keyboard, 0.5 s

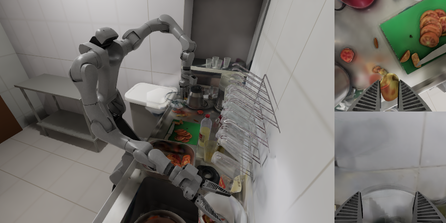R 221 667 314, 83 20 -52, -53 0 -85, 106. L 143 657 1162, 0 100 1, -74 1 -67, 36. Camera 878, 0 56 83, 100 0 0

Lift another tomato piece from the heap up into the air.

R> a24 r4 w15 L> x2
